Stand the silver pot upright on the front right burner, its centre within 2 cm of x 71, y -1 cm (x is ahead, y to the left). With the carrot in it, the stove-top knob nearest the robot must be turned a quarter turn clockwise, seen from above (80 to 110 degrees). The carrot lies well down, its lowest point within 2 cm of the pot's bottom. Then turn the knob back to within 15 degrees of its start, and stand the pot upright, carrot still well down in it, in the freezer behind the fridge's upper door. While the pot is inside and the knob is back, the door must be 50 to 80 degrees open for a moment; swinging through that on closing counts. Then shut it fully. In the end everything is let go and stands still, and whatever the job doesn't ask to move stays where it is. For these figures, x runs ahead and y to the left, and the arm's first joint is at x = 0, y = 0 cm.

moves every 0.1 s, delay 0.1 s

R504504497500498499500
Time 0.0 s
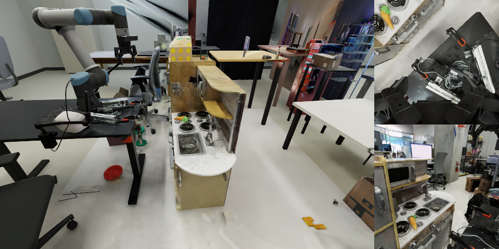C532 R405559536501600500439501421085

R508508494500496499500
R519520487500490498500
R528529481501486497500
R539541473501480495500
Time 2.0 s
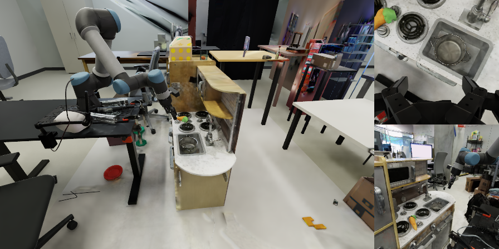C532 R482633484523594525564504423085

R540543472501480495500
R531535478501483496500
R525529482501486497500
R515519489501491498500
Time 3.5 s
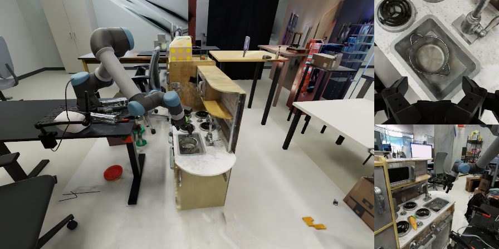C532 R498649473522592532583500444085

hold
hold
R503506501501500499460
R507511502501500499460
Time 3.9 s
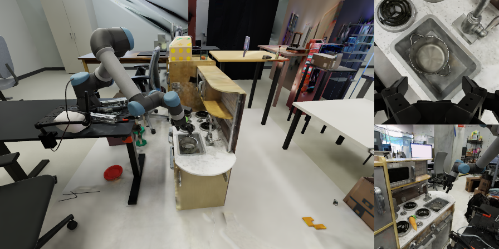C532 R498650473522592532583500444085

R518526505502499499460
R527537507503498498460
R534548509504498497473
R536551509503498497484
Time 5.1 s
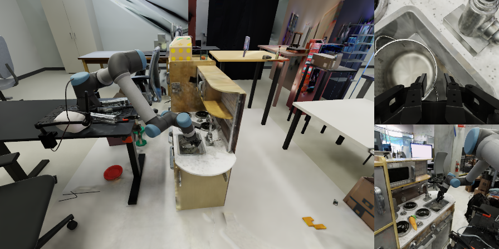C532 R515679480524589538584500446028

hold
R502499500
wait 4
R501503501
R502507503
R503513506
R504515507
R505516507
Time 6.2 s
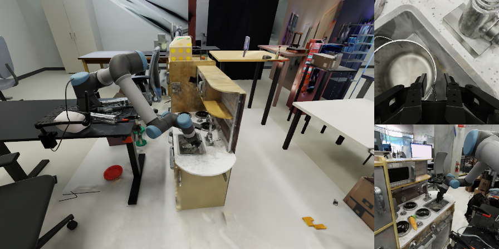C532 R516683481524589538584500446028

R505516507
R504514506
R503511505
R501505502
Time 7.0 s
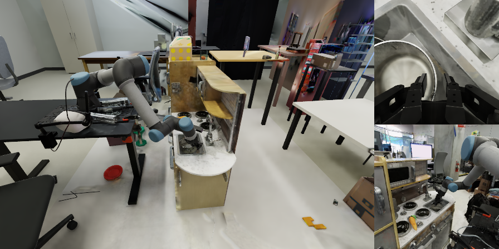C532 R518688484524589538584500446028

R500500500501499500472
R500500500500500500473
R499500499500500500487
R499500499500500500492
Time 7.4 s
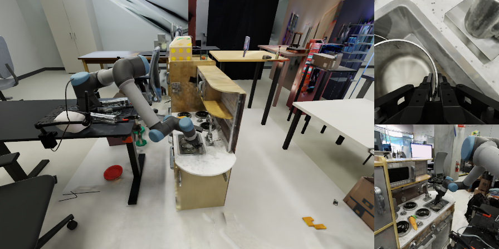C532 R518688484525589538584500446008

R499500499500500500492
R500501500500500500492
hold
hold
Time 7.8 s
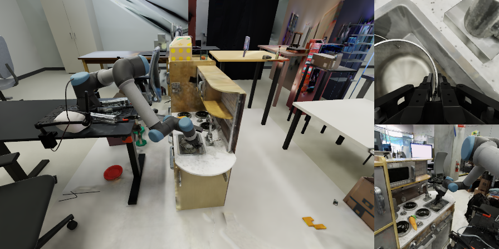C532 R518688484525589538584500446008

hold
hold
R499494500
R499488500
R499470500501500501492
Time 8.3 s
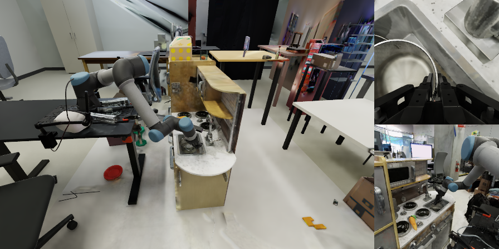C532 R518687484524589539584500446007

R500457500501500502493
R500443500502501503493
R500440501502502502493
R493452511502517501493
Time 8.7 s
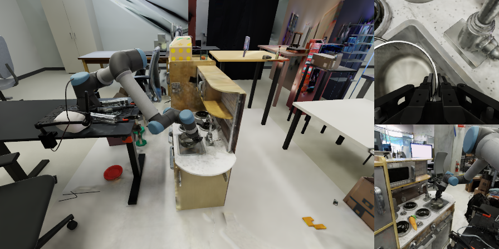C532 R517670484522589540584504445007

R487466520501531501493
R481484530501542501493
R481490532500542500493
R478496536500543499493
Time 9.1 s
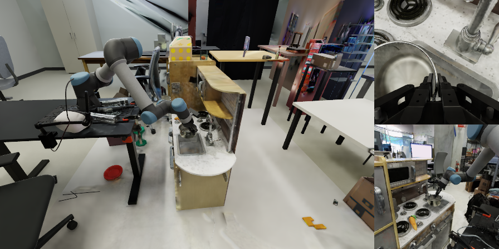C532 R511663493536589528552506415007

R477495538499543499493
R476495542500543499493
R476495544500542500493
R478496543500539500493
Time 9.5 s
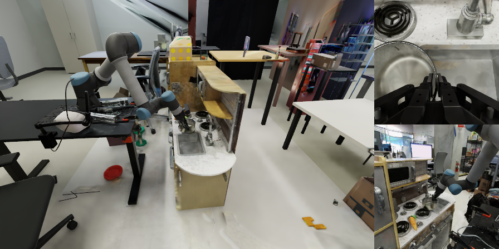C532 R502663508546589505500505400007

R480496541500536500493
R485500534500528499493
R488503528500523499493
R494507516500513499493
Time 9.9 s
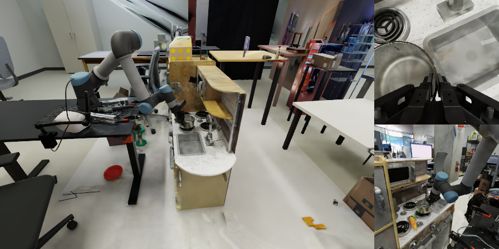C532 R496663521544589487462505408007

R497509508500507500493
R500506501
R501502501
hold
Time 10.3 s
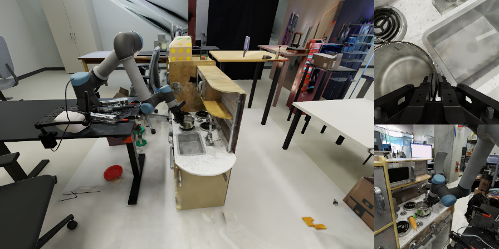C532 R495666523543589485457505410007

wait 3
R501501500
R500502500
hold
R500501500
R500502500
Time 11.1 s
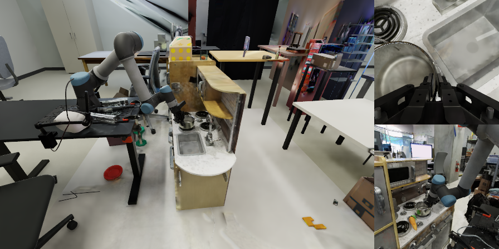C532 R495666523543589485457505410007

R500503500
R500503500
R500502500
R500500500
hold
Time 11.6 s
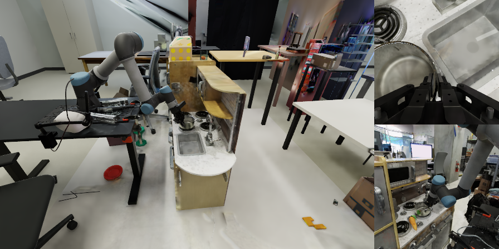C532 R495667523543589485457505410007

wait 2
R500500500500500500534
R500500500500500500534
R498495501500500500534
R495491502500500500523
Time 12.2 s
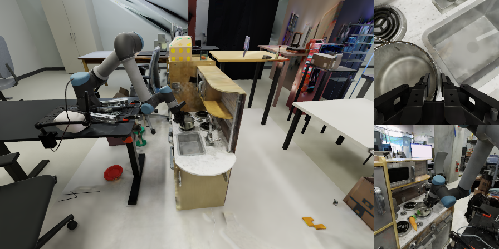C532 R495667523543589485457505410030

R489478505500500500511
R485468507
R485469528501496507500
R487478547503492513500
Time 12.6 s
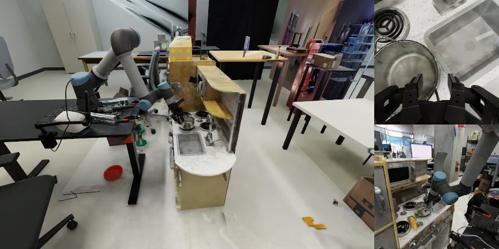C532 R490658527541590485457505410041

R491489564504488519500
R493494567505488520500
R496498568504487521500
R496499567504488520500
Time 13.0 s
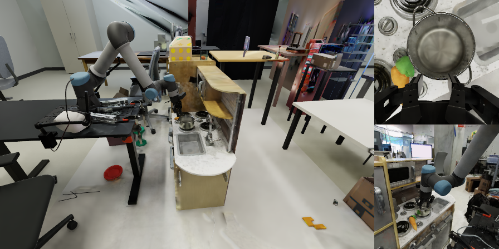C532 R487656551518598495471501404041

R498510555504490516500
R498523544503492513500
R499531524502495507500
R499530512501497503500
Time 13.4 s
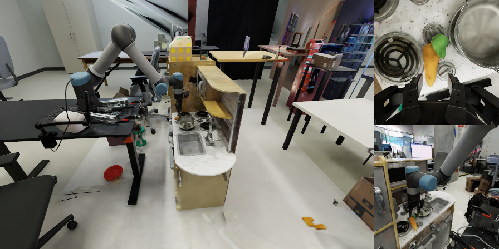C532 R486662568500600499481500402041

R499522502
R500516501
R501507501
R501504501
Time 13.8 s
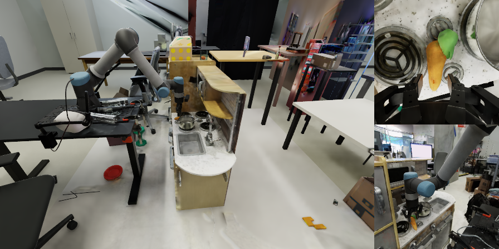C532 R485669568500600500482500402041

hold
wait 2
R503503499500502500500
R506506497500504500500
R507510496500505500500
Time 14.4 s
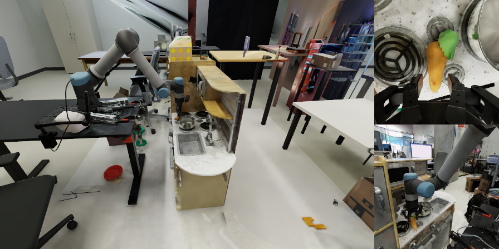C532 R486670568500600500480500402041

R505512496500504500500
R503513498
R502512498
R501510499
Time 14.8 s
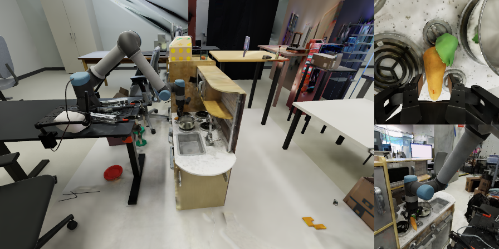C532 R488674567500600500477500403041

R500508499
R500505499
R501502499
hold
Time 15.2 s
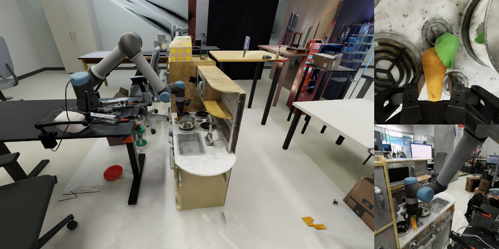C532 R488676567500600500477500403041

hold
hold
hold
R500501499500501500460
R500501500500501500460
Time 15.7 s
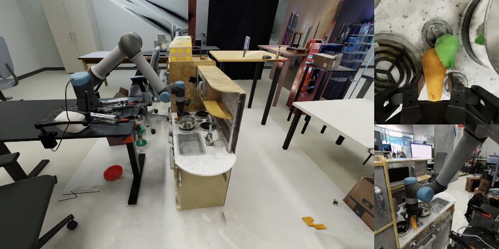C532 R488676567500600500477500403040

R500500500500501500460
R500500500500500500475
R499500500500500500475
R500500500500500500475
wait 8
R499494500
R499488500
R500471500
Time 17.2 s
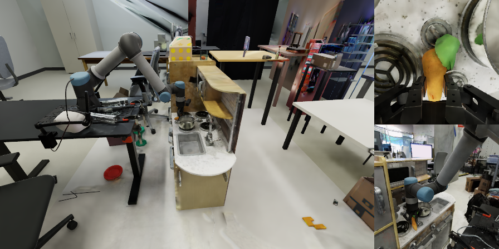C532 R488675567500600500476500403025

R501458500
R503444495
R505440491499500498490
R515454469498500491490
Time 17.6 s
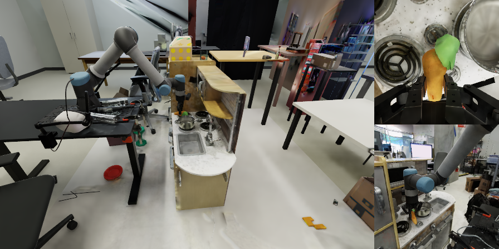C532 R488658566500600500476500403025

R524471451496500486490
R528489441496501483490
R527493445496501485490
R520501457497500488490
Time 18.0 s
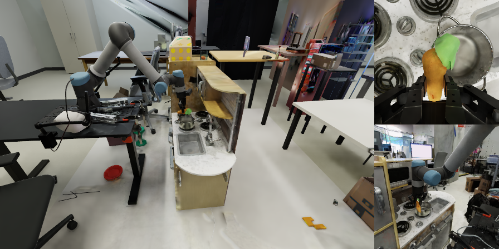C532 R497651548519598495475500403025

R516506465497500491490
R508510482498500495490
R504511491
R500508499
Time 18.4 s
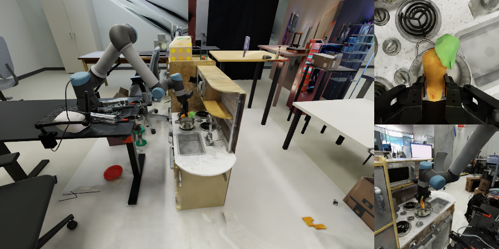C532 R501653539527596493475500403025

R500504499
hold
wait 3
R499506501
R498512501
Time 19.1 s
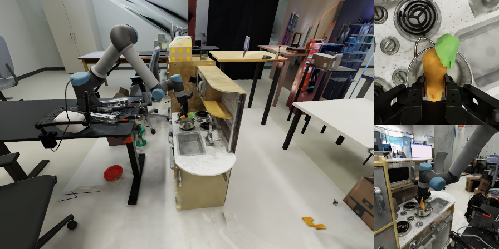C532 R501655539527596493475500403025

R497519502
R497521502
R497522502
R498521501
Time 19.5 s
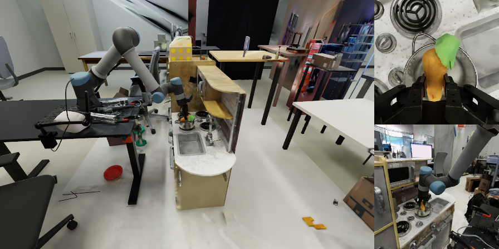C532 R501662539527596493475500403025

R499517501
R500514501
R500507501
R500503501
